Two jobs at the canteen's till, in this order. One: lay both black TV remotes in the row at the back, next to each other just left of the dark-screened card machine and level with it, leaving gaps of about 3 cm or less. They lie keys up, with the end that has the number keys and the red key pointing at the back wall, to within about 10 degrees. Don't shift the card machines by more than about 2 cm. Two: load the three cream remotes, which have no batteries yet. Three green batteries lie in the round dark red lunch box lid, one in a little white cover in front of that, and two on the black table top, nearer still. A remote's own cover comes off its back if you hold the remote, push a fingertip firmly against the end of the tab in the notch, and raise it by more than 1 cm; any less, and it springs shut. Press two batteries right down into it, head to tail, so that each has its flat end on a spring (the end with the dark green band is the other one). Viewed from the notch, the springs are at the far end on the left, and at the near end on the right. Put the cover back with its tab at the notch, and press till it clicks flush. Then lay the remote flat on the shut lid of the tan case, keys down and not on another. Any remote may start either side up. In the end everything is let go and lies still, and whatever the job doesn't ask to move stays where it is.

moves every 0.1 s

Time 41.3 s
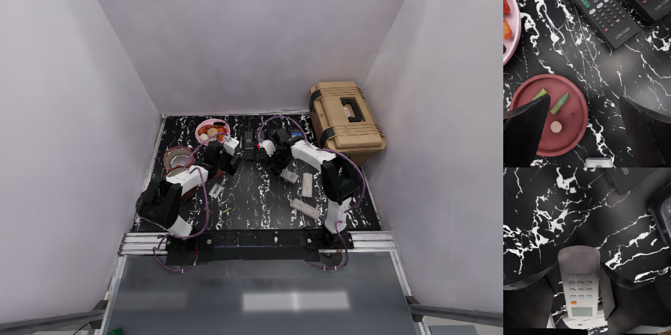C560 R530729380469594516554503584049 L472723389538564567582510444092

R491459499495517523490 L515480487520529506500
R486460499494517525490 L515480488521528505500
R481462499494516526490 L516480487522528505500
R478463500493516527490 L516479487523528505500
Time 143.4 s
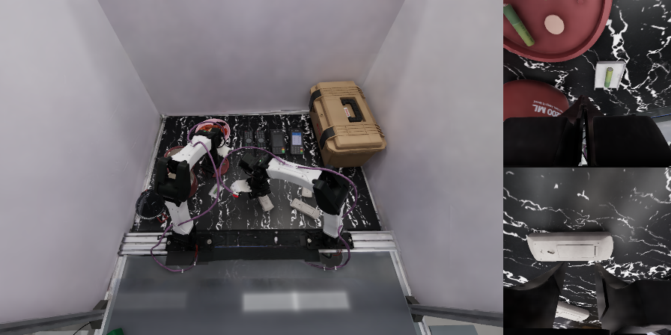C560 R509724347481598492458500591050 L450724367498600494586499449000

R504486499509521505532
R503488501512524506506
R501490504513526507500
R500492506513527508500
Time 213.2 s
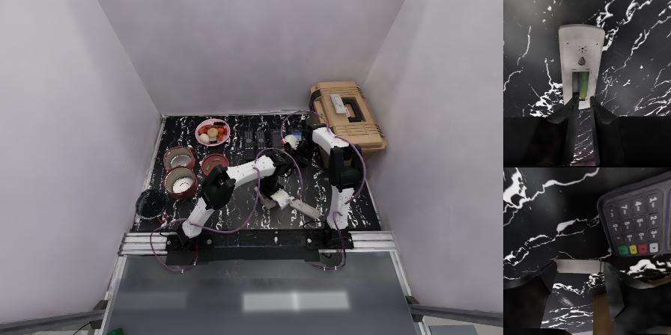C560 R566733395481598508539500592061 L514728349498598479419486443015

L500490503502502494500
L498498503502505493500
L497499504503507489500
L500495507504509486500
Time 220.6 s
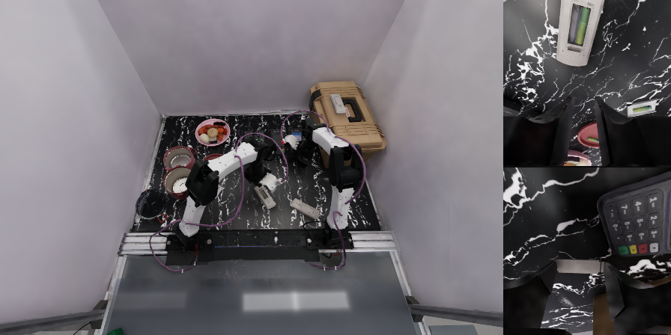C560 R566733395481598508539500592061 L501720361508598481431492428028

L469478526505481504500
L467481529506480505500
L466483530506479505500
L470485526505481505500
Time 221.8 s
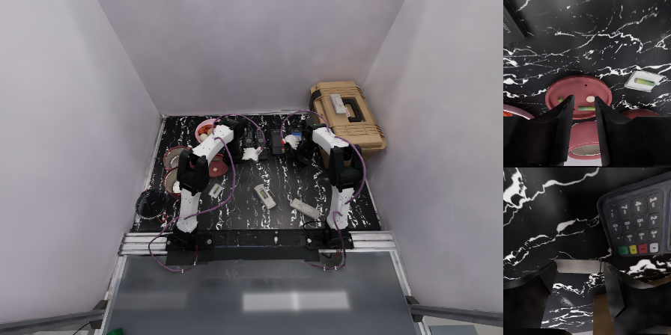C560 R566733395481598508539500592061 L475720384508599490477492403028

L472496529505481504500
L470500533506479504500
L469502533506478504500
L474501530506481504500
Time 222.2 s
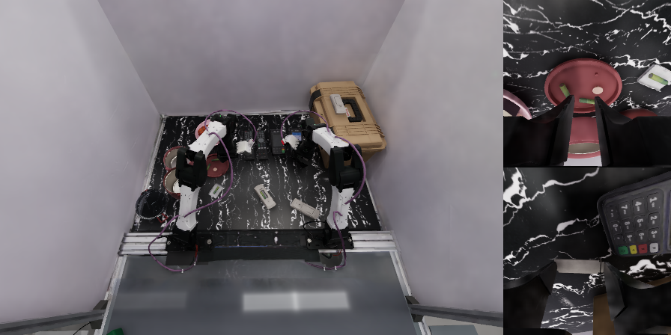C560 R566733395481598508539500592061 L464723393508599492498492400028

L477505529506481504500
L481506525506483503500
L485507522506484503500
L486506521507485503500
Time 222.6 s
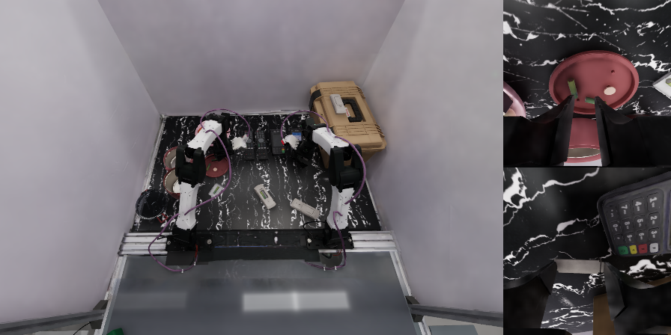C560 R566733395481598508539500592061 L459728398508600494513493401028

L489502518506488503500
L492502514506491503500
L495503510505494503500
L496504508504496503500
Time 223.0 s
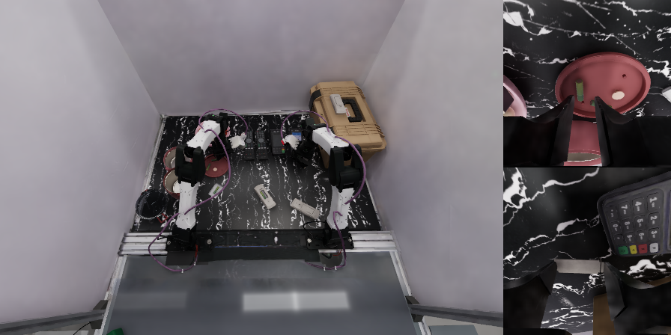C560 R566733395481598508539500592061 L457730400508600497519495402028

L496505505503497503500
L496505505503497503500
L495507504503497503500
L495504505503497503500
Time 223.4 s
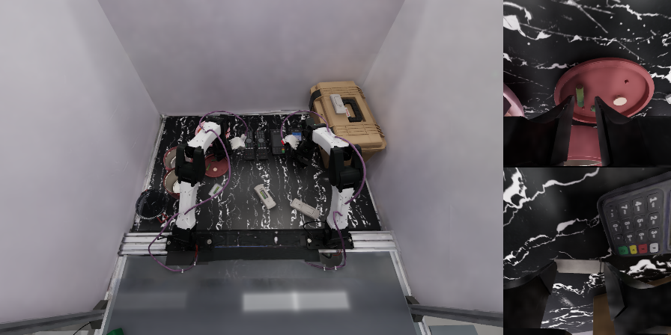C560 R566733395481598508539500592061 L457733400508600497520495402028

L496501505503497503500
L496497506503497503500
L495497505503497503500
L495497504502497503500
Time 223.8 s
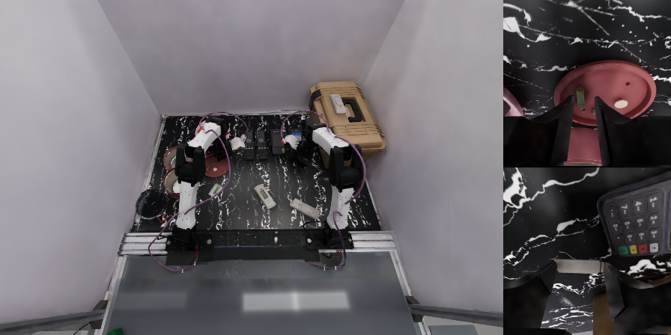C560 R566733395481598508539500592061 L457734401508600497520496402028

L495497504502497504500
L496497503502497503500
L497497503502498502500
L499497503
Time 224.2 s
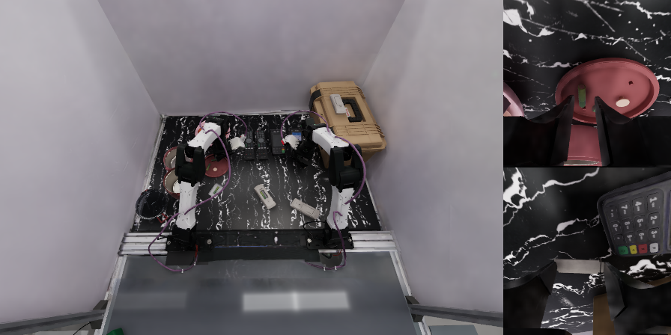C560 R566733395481598508539500592061 L456734401506600498522497402028

L500497502
L500497502
L501497502
L501497501
L501497501
L501497501
L501497501
L501497501
L501497501
L501497501
L501498501
L501498501
L501498501
L501498501
L501498501
L501498501
L501498501
hold
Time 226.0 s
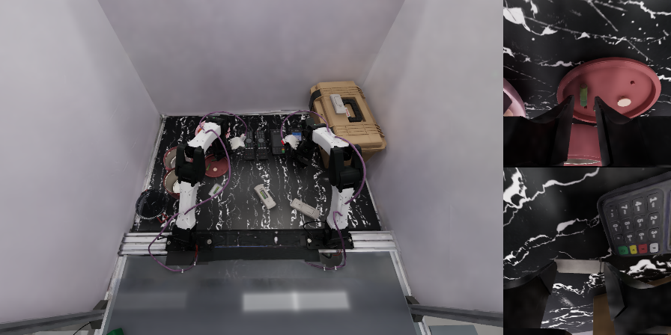C560 R566733395481598508539500592061 L456733402505600499523498403028

hold
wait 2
L500503499
L500507499500501500500
L500510499
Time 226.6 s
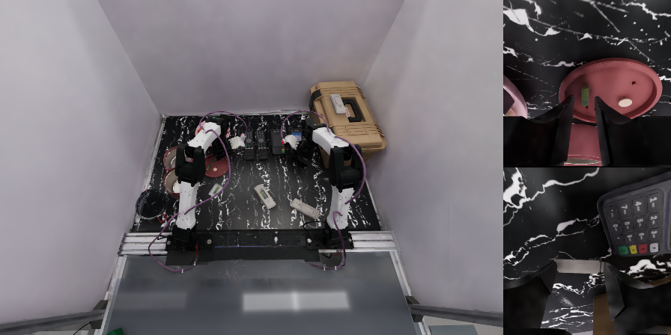C560 R566733395481598508539500592061 L456733402505600501523499403028

L499513498
L499514496498502501500
L498515495498502501500
L498515495498503501500
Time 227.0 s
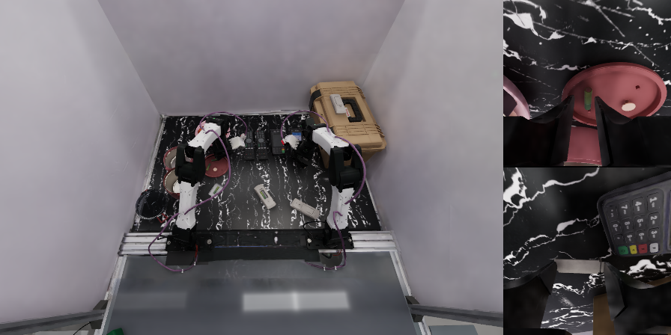C560 R566733395481598508539500592061 L457735403506600502523501403028

L498516494497503501500
L498514494497503501500
L498512494498502501500
L498512494497502501500
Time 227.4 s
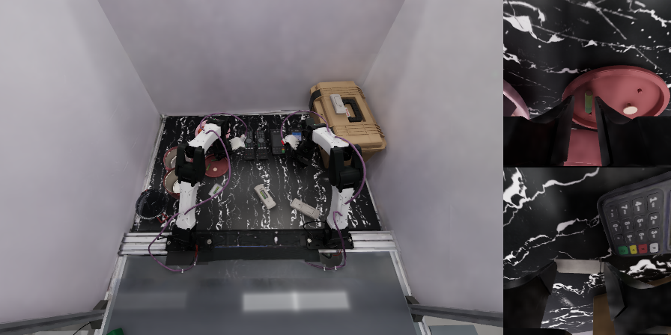C560 R566733395481598508539500592061 L457736403506600502522501402028

L498511493497502501500
L498509494497502501472
L498509494497502501472
L498508494497502501483
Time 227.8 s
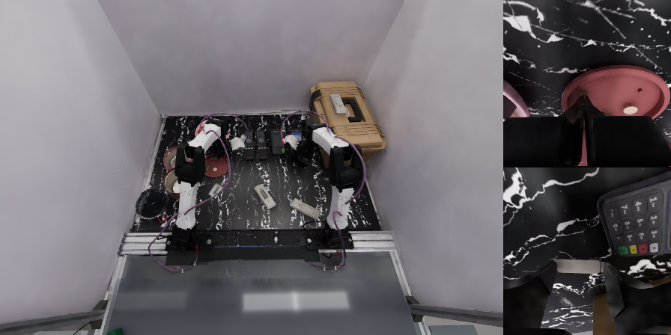C560 R566733395481598508539500592061 L457736403506600503521502402000

L498511493497501501500
L498511493497501501500
L498511493496501501500
L498511494496500501500
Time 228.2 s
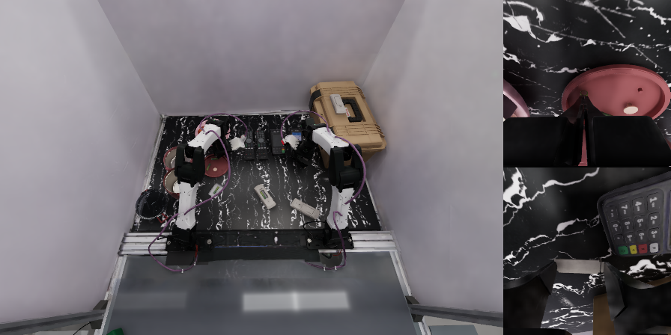C560 R566733395481598508539500592061 L457736403506600503520502402000

L498511494496500501500
L498511494496500501500
L498511494496500501500
L498511493496500501500
L498511494496500501500
L498511494496500501500
L498511494496500501500
L498487493496500501500
L498464493496500501500
L498464495497500501500
L499472497
L498490491496500501500
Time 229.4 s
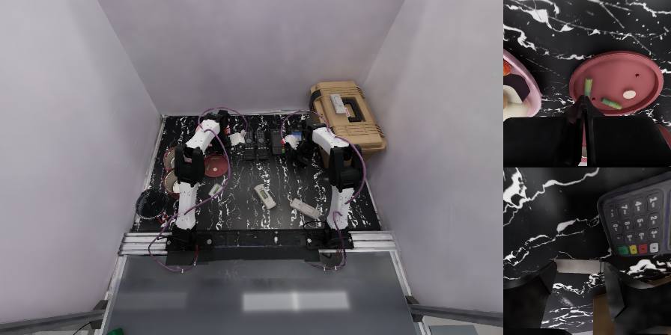C560 R566733395481598508539500592061 L457728404506600504520503402000

L497497489495500501500
L498497493497500501500
L499496497
L500501500499500500528
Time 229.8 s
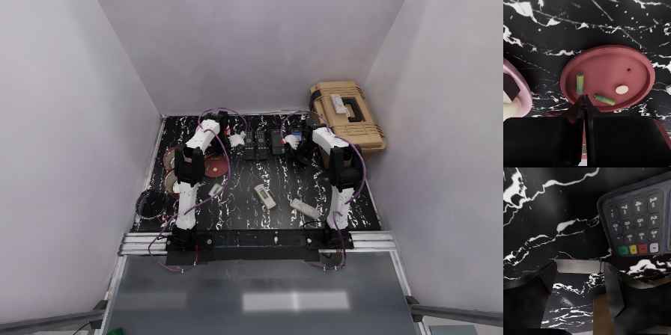C560 R566733395481598508539500592061 L456728402505600500520499402000

L501505502500500500528
L501510502501500500524
L501511502
L501514501
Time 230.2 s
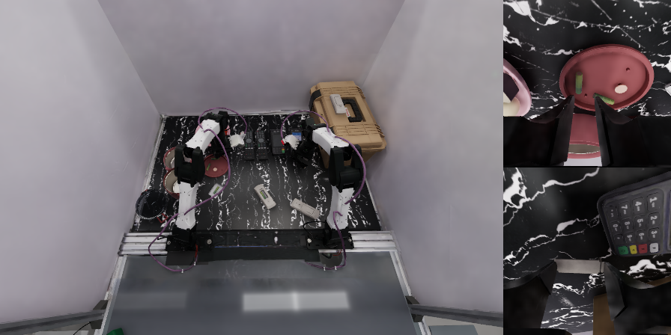C560 R566733395481598508539500592061 L456727401505600499520498402028

L501514502
L501516503
L501516503
L501514503
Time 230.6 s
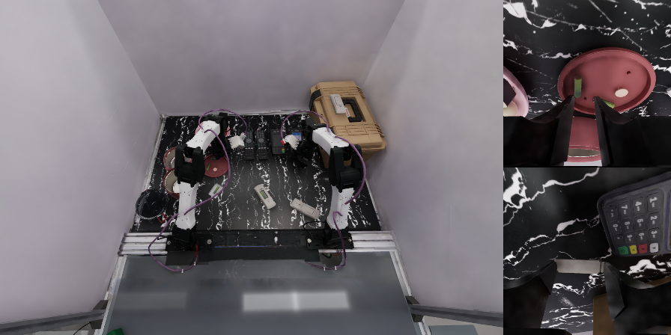C560 R566733395481598508539500592061 L456730401505600499520498402028

L501511503
L501509503
L501508503
L501508503
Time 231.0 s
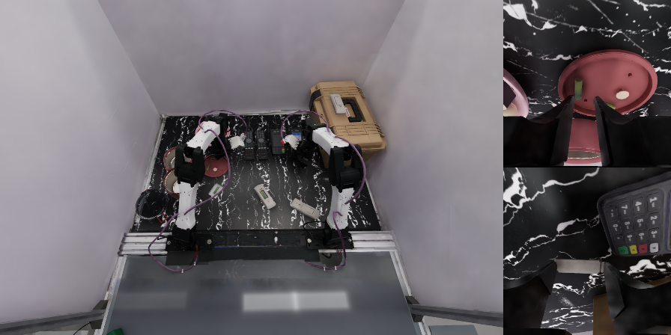C560 R566733395481598508539500592061 L456730401505600499520498402028

L501508502
L501507502
L500505501
L500503501
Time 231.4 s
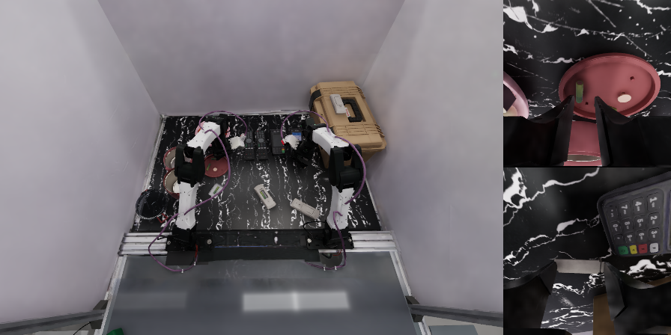C560 R566733395481598508539500592061 L456732402505600500520499402028

L500502500
hold
hold
hold
L499504502499505500500
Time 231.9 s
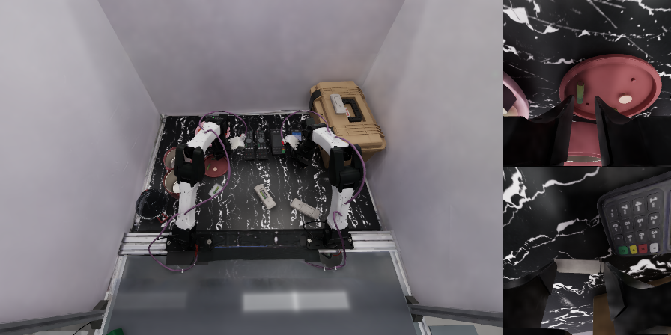C560 R566733395481598508539500592061 L456732402505600501520500402028

L497506504499509500500
L497506504499509500500
L498505504499506500500
L498502503499503500500
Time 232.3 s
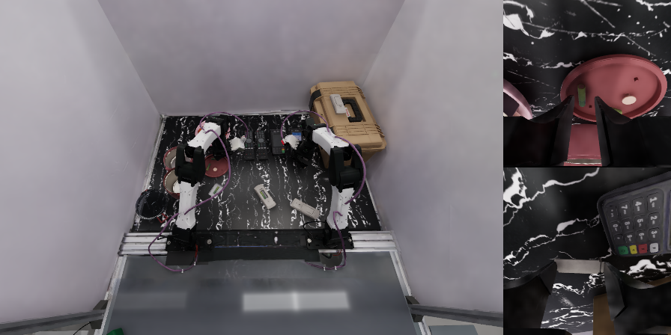C560 R566733395481598508539500592061 L456734402505600499513499401028

L498500503
L498502503
L499505504
L499507504
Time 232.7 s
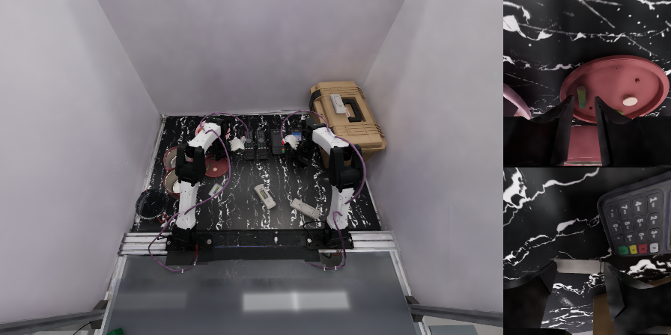C560 R566733395481598508539500592061 L456735402504600499512498401028

L499509503
L499509502
L499511500
L498513500
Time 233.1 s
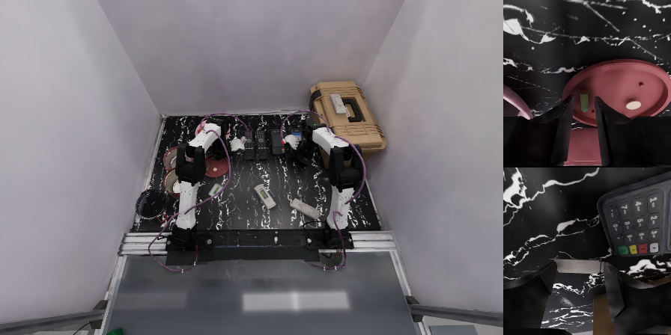C560 R566733395481598508539500592061 L456736403505600500512499401028

L498511499
L498509499
L499507500
L499505500
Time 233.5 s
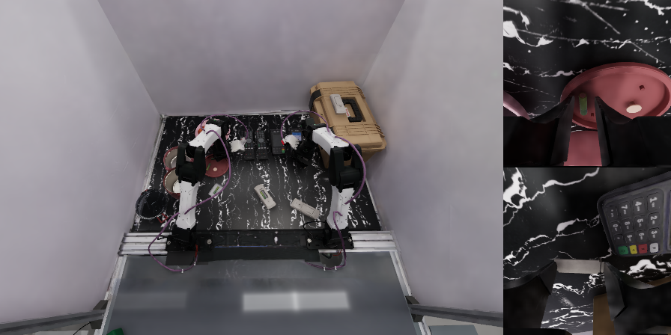C560 R566733395481598508539500592061 L456737403505600499512499401028

L499505500
L499504500500500500472
L499503500500500499472
L500502499500500499483
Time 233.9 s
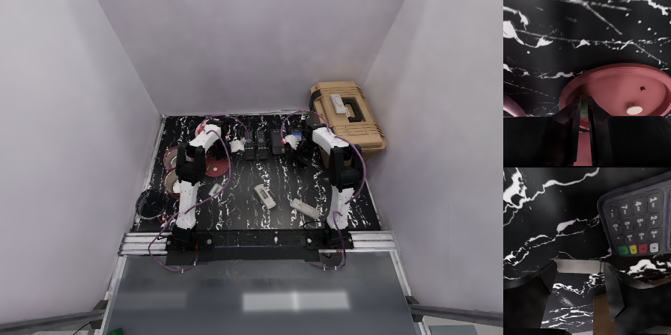C560 R566733395481598508539500592061 L456738403505600499512499401009

L500502499500500499492
L500501499500500499492
L500502499500500499492
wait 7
L500492500
L500483499
L500475500
L500466501
L512456490499508498492
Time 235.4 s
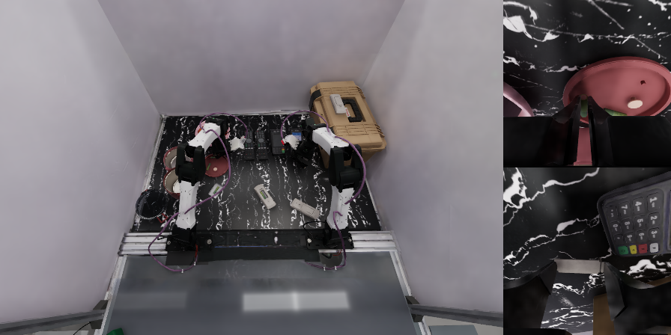C560 R566733395481598508539500592061 L455735404505600500512500401009

L523452476496515498492
L532457464494520498492
L539456460496522496492
L538457464498520495492
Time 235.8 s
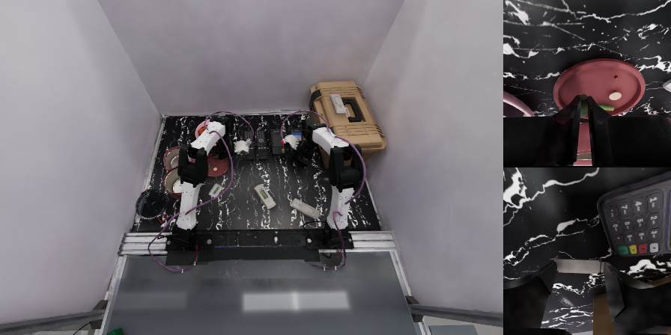C560 R566733395481598508539500592061 L463729397506600494496494400009

L535461463498519495492
L532469461497518495492
L530476460496517496492
L531477459496517496492
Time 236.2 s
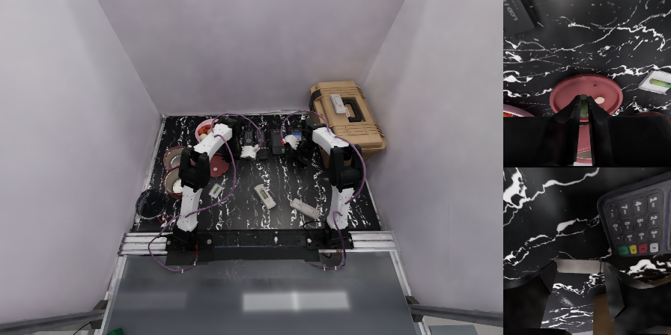C560 R566733395481598508539500592061 L472724390508599491480492402009

L535475459497518495492
L533475461497517494492
L533476460497518494492
L532477459497518494492
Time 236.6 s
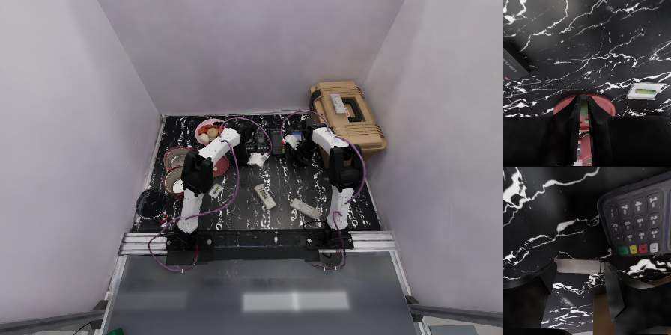C560 R566733395481598508539500592061 L483722381509599486463491407009

L530479460497517494492
L531480458497517493492
L532480458497517493492
L530480461497516493492
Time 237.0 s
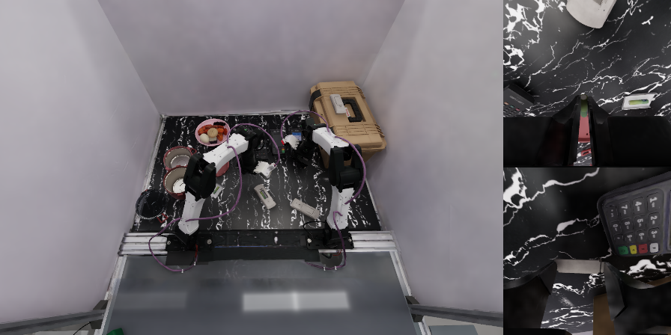C560 R566733395481598508539500592061 L492721372511598482448490415009

L533481461497517492492
L533482460497517492492
L530483461497516492492
L531485460497517491492
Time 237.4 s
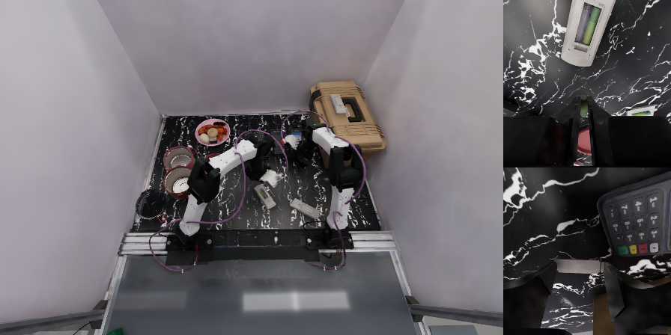C560 R566733395481598508539500592061 L503721362512597477434491425009

L532486460497517491492
L532487463498516490492
L531492467499516490492
L527496471499514490492
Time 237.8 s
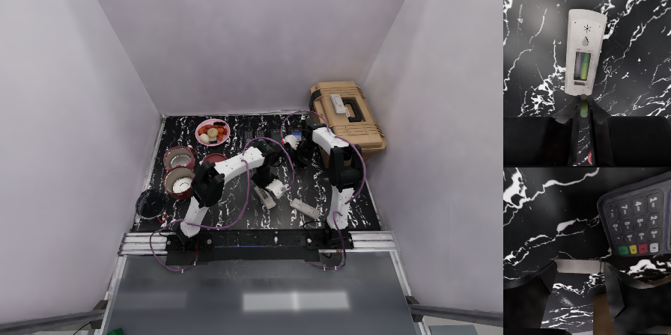C560 R566733395481598508539500592061 L512722352513595472423492437009

L522498476499513490492
L520497480499511491492
L517495483499509491492
L514495487499506493492
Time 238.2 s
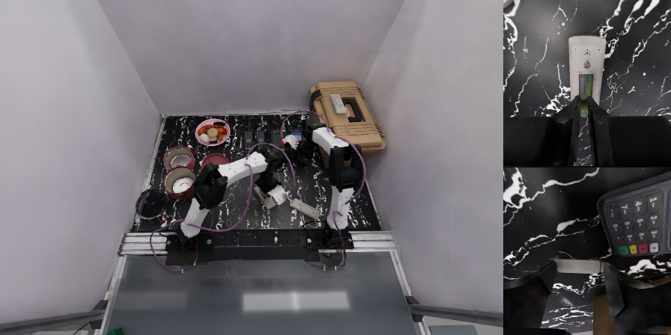C560 R566733395481598508539500592061 L517726348515594470416496446009

L509497489499504495492
L506497492500502496492
L505498492500502496492
L505499492499502497492
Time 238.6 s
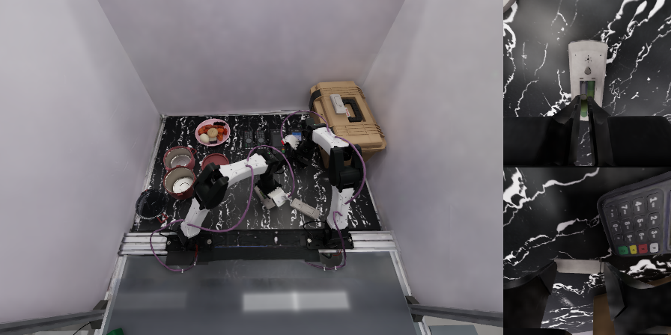C560 R566733395481598508539500592061 L517729347516594469415497448009

L505498492499502497492
L506495493500502497492
L505495492499501497492
L504493492
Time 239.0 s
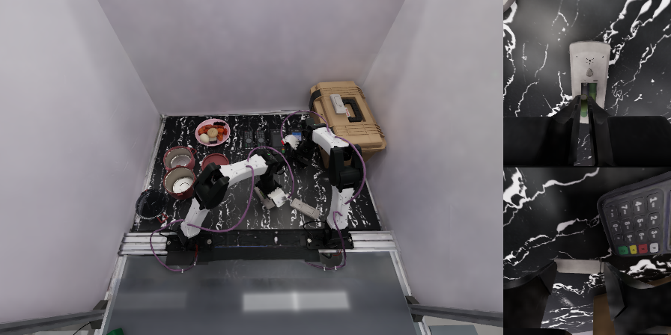C560 R566733395481598508539500592061 L518730347517594470415498448009

L504492491
L503491491
L503491491
L503491492
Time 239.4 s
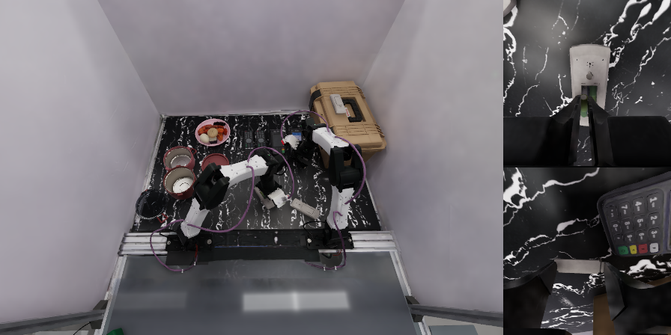C560 R566733395481598508539500592061 L519730346517593469414499448009

L502491494
L500491497
L499492499
L498495499
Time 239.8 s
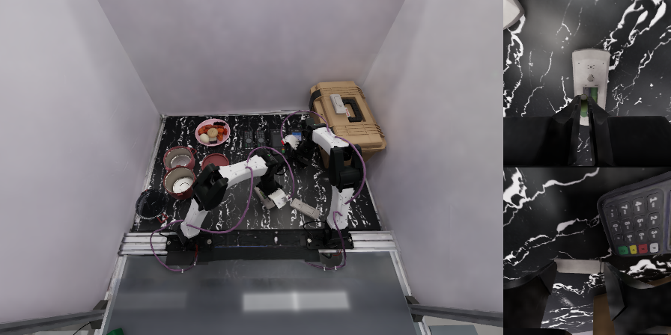C560 R566733395481598508539500592061 L520728345519593469414501449009

L497499499
L497501499
L498502500
L499502500
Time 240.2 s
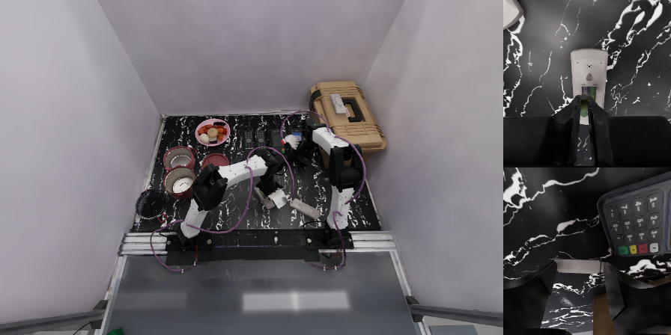C560 R566733395481598508539500592061 L519728345519593469414500449009

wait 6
L500503501
L500504501
L500506501
L500508501
L500509501
L501510501
L503511502
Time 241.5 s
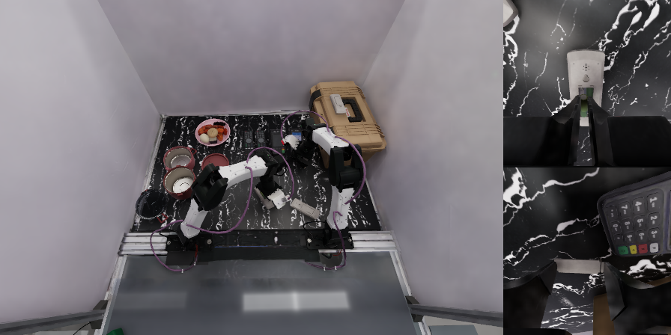C560 R566733395481598508539500592061 L518729344518593468414499449009

L504513502
L503512503
L503510503
L502508504
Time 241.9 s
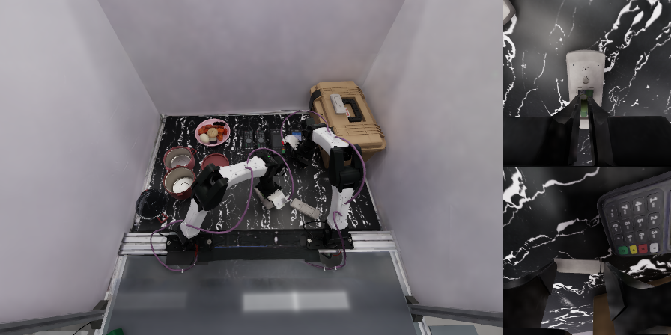C560 R566733395481598508539500592061 L518730344518593468414499449009

L501508505
L500508506
L500508506
L500508506
L500508506
L500508506
L500508506
L500508506
L500507506
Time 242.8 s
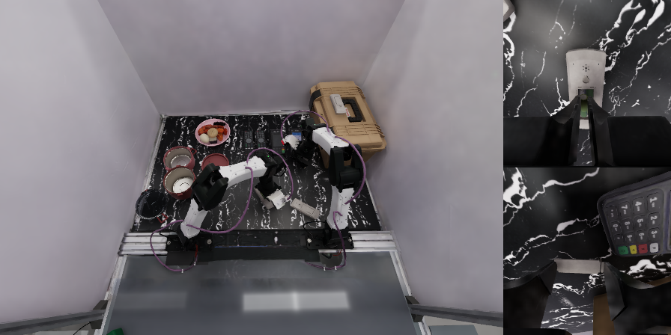C560 R566733395481598508539500592061 L518730345518593468414499448009

L501506504
L501504502
L501502501
hold
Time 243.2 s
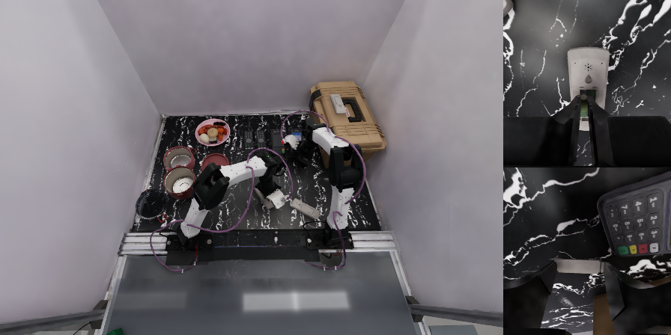C560 R566733395481598508539500592061 L518732346519593468414500449009

hold
hold
L500500500500501501514
L500500500500501501509
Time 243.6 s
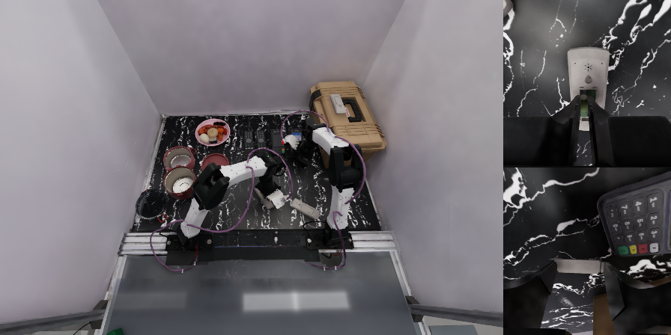C560 R566733395481598508539500592061 L518732346519593468414500449014

L500499500500500501508
hold
hold
hold
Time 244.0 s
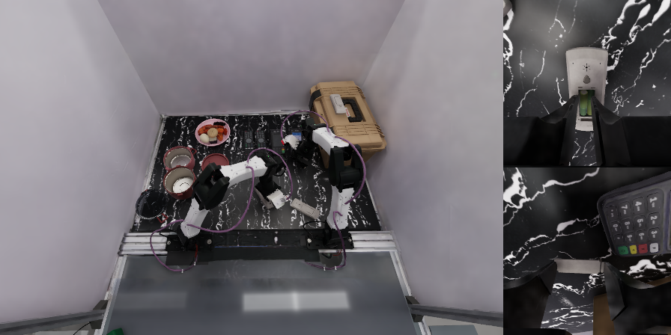C560 R566733395481598508539500592061 L518732346518593468414500449018

hold
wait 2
L501487501503500497500
L503475502505500494500
L503476502505500494500
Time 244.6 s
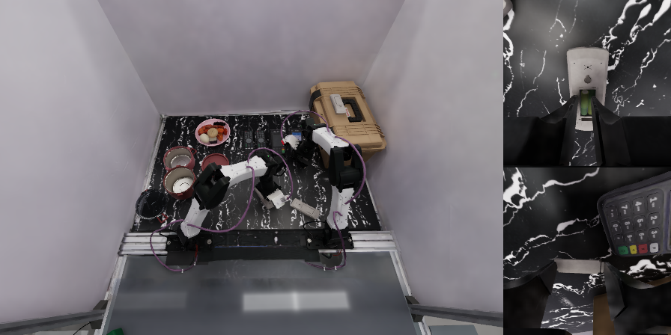C560 R566733395481598508539500592061 L518732346518593468414500449018

L502477502505500495500
L502479498505500500500
L501483494505500505500
L501484494504499505500
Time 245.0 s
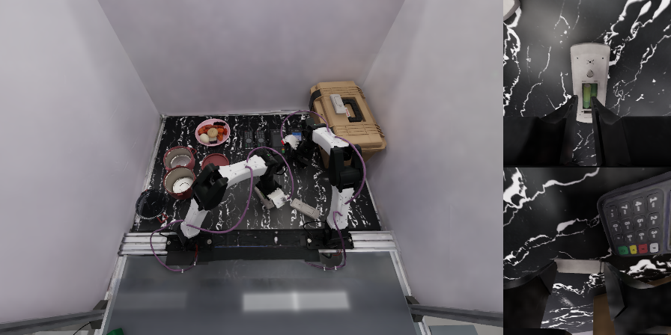C560 R566733395481598508539500592061 L519728347518594472413501450018

L500488494503499504500
L496494496501498503500
L495499498500498502482
L497502499500498501482
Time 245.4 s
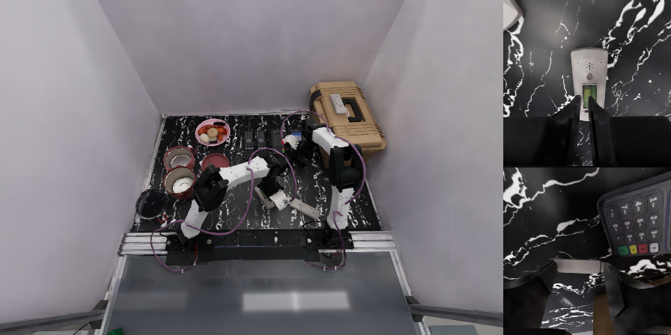C560 R566733395481598508539500592061 L520727345515595473413500451005

L497503499500498501490
L497506499
L497509499
L497510499
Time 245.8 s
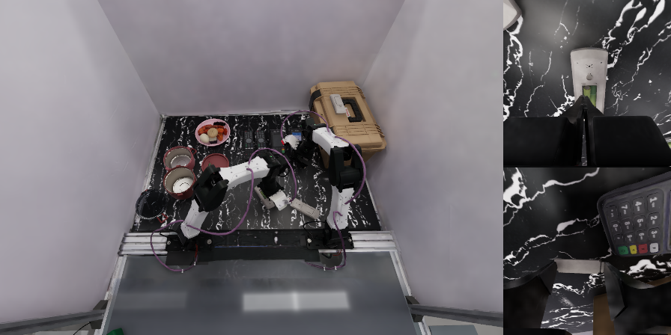C560 R566733395481598508539500592061 L520727345515595473413500451000

L498509499
L498506499
L498504500
L498503499
